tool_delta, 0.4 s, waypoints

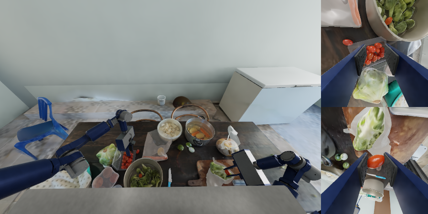R 405 698 219, -33 93 12, 8 16 -98, 28. L -215 724 354, 8 95 -31, -19 -29 -94, 35. Base. Camera 858, 0 65 76, 100 0 0

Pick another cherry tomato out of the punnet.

R615578485486531508497 L470499554503481514501 B500500500
